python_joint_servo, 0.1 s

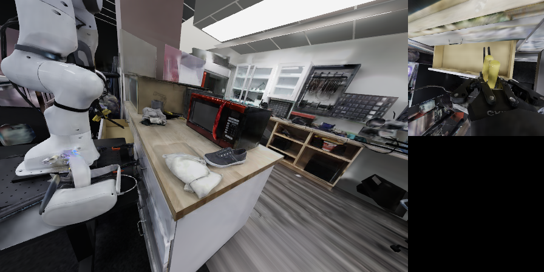R joints 55 6 22 -150 -93 164 -13, 461 -85 2, 37 -34 -87, -93 -5 -38, 35. Camera -663 -128 317, 69 -62 -36, -60 -78 19
arm.servo_j([0.960, 0.100, 0.385, -2.612, -1.628, 2.866, -0.233])
arm.gripper.move(0.035)

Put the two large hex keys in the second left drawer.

arm.servo_j([0.923, 0.452, 0.341, -2.381, -2.006, 2.842, 0.003])
arm.gripper.move(0.000)
